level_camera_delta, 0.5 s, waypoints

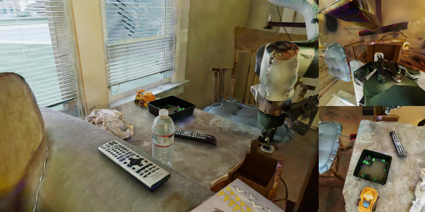R 365 402 616, 22 95 24, -62 32 -72, 6. Camera 449, 1 40 92, 100 -2 0

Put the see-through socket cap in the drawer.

R520629516500502502494
